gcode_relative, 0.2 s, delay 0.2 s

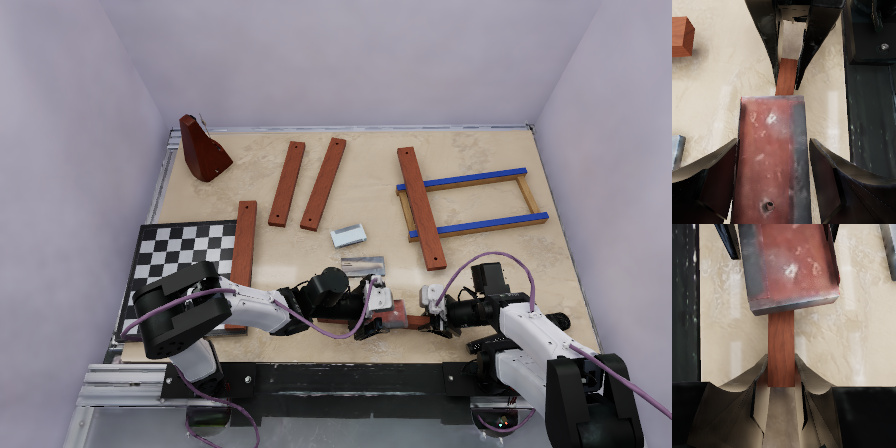R 123 -172 26, 9 83 -54, 100 -9 2, 20. L 132 -82 68, 7 -91 -41, -100 -6 -3, 63. Camera -159 -1 963, 51 2 -86, 0 -100 -3

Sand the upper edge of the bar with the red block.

T1 G91 G1 X0.0 Y0.0 Z0.0 A0.0 B0.0 C0.0 S0.0
T2 G91 G1 X1.8 Y30.6 Z-2.3 A0.5 B0.2 C2.5 S21.6
